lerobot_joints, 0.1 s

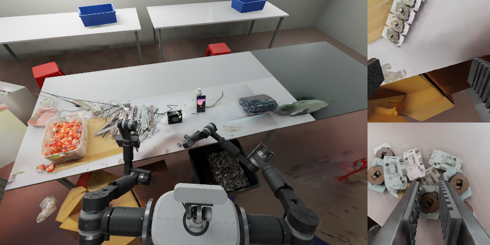R joints -29 92 31 -62 49 70 -1, 609 48 19, 31 40 -86, 80 -60 0, 16. L joints -125 -99 95 -109 7 146 -3, 485 429 86, -2 -1 -100, -1 -100 1, 80. Camera -119 50 1163, 63 2 -78, 5 -100 2
{"right_j1.pos": -29.2, "right_j2.pos": 92.1, "right_j3.pos": 31.2, "right_j4.pos": -62.4, "right_j5.pos": 49.1, "right_j6.pos": 70.4, "right_j7.pos": -1.1, "right_grip.pos": 20, "left_j1.pos": -124.9, "left_j2.pos": -99.3, "left_j3.pos": 94.7, "left_j4.pos": -109.2, "left_j5.pos": 7.3, "left_j6.pos": 145.6, "left_j7.pos": -3.1, "left_grip.pos": 100}

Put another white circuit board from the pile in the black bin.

{"right_j1.pos": -29.2, "right_j2.pos": 92.1, "right_j3.pos": 31.2, "right_j4.pos": -62.4, "right_j5.pos": 49.3, "right_j6.pos": 70.4, "right_j7.pos": -1.6, "right_grip.pos": 13, "left_j1.pos": -124.9, "left_j2.pos": -99.3, "left_j3.pos": 94.7, "left_j4.pos": -109.2, "left_j5.pos": 7.3, "left_j6.pos": 145.6, "left_j7.pos": -3.1, "left_grip.pos": 100}
